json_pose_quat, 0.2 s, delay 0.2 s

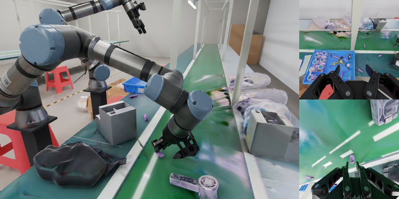R 690 -324 31, -44 35 -83, -62 -78 0, 32. L 372 363 440, 50 2 -86, 3 -100 -1, 88. Camera 835 -917 477, -29 89 -36, 95 31 1
{"right": {"position": [0.690, -0.324, 0.031], "rotation": [0.097, -0.902, 0.316, 0.278], "gripper": 0.032}, "left": {"position": [0.372, 0.363, 0.440], "rotation": [0.006, -0.966, -0.013, -0.260], "gripper": 0.088}}

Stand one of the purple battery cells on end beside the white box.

{"right": {"position": [0.691, -0.324, 0.010]}}
